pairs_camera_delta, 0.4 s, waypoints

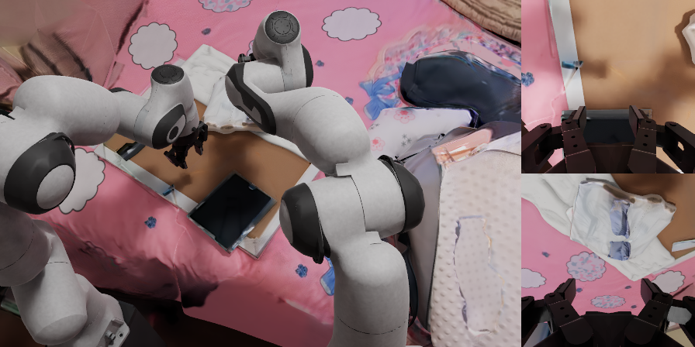R 8 -293 1261, -11 -2 99, -98 19 -10, 75. L -189 -45 1295, 2 51 86, 65 -66 37, 50. Camera 1235, 0 -51 -86

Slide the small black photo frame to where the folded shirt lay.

R: grip=-1 | L: position x=-2 y=-2 z=-2 rotation rx=-0.1 ry=-0.2 rz=-0.1 grip=-1
